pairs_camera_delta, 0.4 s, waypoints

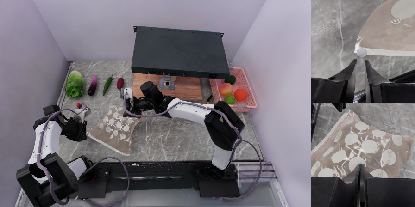R -151 54 792, -94 25 26, -6 -83 56, 0. L -358 164 820, 26 18 95, 91 27 -30, 14. Camera 855, 2 -52 -86

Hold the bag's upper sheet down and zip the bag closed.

R: position x=+4 y=+1 z=+6 rotation rx=-0.1 ry=+1.7 rz=+0.5 | L: position x=+0 y=-1 z=+0 rotation rx=+0.5 ry=+0.2 rz=+0.3 grip=+22
